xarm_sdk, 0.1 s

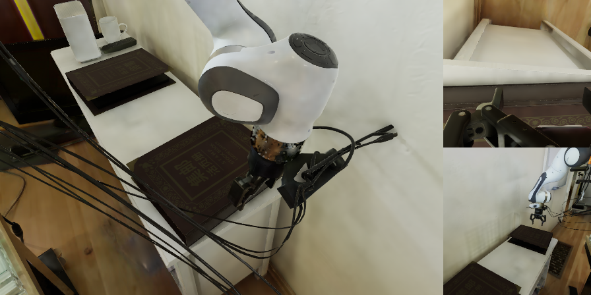R 483 -370 73, -5 18 -98, -99 8 6, 88. Camera 182 -589 570, 50 52 -69, 70 -72 -3
arm.set_servo_cartesian([482.5, -370.2, 73.0, 176.3, 10.0, -95.5])
arm.set_gripper_position(850)

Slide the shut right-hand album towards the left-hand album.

arm.set_servo_cartesian([485.0, -366.2, 48.9, 176.2, 9.9, -95.5])
